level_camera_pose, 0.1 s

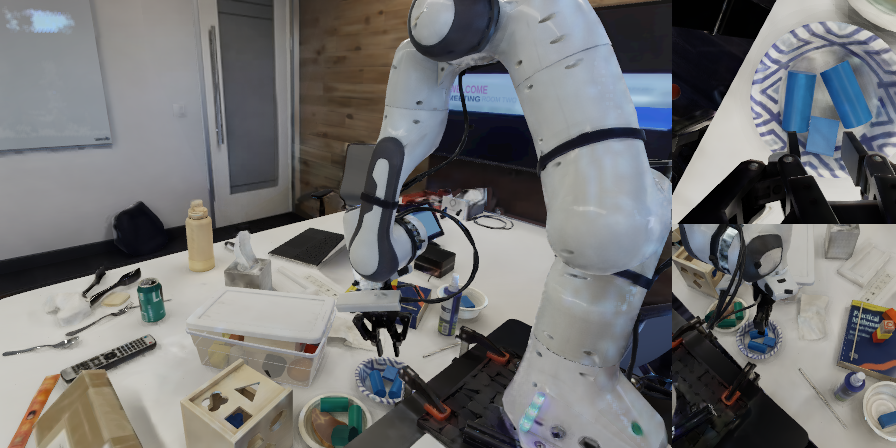R 142 570 710, 25 95 -17, -90 29 33, 35. Camera 667, 1 35 94, 100 -4 0
R535643428525595483410529533035

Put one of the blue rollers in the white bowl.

R538647423524595482414529541035
